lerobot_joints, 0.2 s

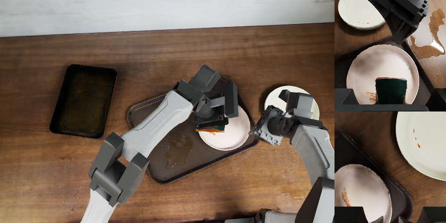R joints -17 88 48 -30 -14 19, 284 -279 62, 40 13 -91, -49 -80 -33, 26. L joints -42 128 106 -44 31 48, 331 -133 92, -9 -62 -78, -99 12 2, 37. Camera 50 33 926, 36 -4 -93, -7 -100 1
{"right_j1.pos": -17.2, "right_j2.pos": 87.6, "right_j3.pos": 48.5, "right_j4.pos": -30.4, "right_j5.pos": -14.0, "right_j6.pos": 19.3, "right_grip.pos": 35, "left_j1.pos": -42.1, "left_j2.pos": 127.8, "left_j3.pos": 106.4, "left_j4.pos": -44.5, "left_j5.pos": 31.5, "left_j6.pos": 47.6, "left_grip.pos": 50}

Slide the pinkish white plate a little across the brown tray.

{"right_j1.pos": -16.7, "right_j2.pos": 88.2, "right_j3.pos": 47.8, "right_j4.pos": -28.5, "right_j5.pos": -13.9, "right_j6.pos": 19.5, "right_grip.pos": 38, "left_j1.pos": -42.1, "left_j2.pos": 127.8, "left_j3.pos": 106.4, "left_j4.pos": -44.5, "left_j5.pos": 31.5, "left_j6.pos": 47.6, "left_grip.pos": 0}
